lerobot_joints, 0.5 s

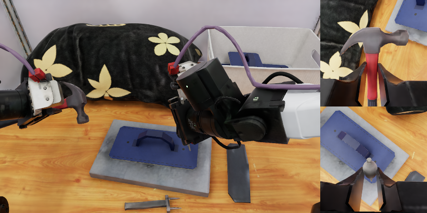R joints 56 72 42 -12 23 14, 232 -59 131, 70 37 -61, 50 -87 4, 23. L joints 5 44 33 -26 41 74, 261 242 176, 65 -60 -47, -72 -28 -64, 22. Camera -155 -23 549, 75 4 -67, 3 -100 -2
{"right_j1.pos": 56.4, "right_j2.pos": 71.5, "right_j3.pos": 42.4, "right_j4.pos": -11.8, "right_j5.pos": 22.6, "right_j6.pos": 14.4, "right_grip.pos": 26, "left_j1.pos": 5.1, "left_j2.pos": 44.4, "left_j3.pos": 32.8, "left_j4.pos": -26.3, "left_j5.pos": 40.8, "left_j6.pos": 73.8, "left_grip.pos": 25}

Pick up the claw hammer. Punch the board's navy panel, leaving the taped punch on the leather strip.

{"right_j1.pos": 42.5, "right_j2.pos": 68.9, "right_j3.pos": 46.2, "right_j4.pos": -34.4, "right_j5.pos": 6.6, "right_j6.pos": 2.3, "right_grip.pos": 0, "left_j1.pos": 7.4, "left_j2.pos": 52.4, "left_j3.pos": 43.4, "left_j4.pos": -46.7, "left_j5.pos": 34.6, "left_j6.pos": 63.0, "left_grip.pos": 0}
